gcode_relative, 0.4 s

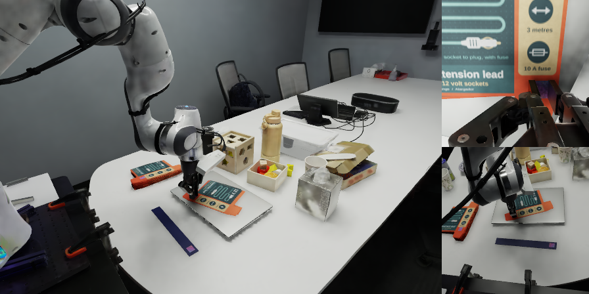R 549 25 40, 1 1 -100, -94 -34 -2, 18. Camera 123 -661 629, 57 69 -44, 77 -64 -2

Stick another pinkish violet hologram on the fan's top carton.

G91 G1 X0.5 Y0.2 Z0.1 A0.0 B0.0 C0.0 S0.0
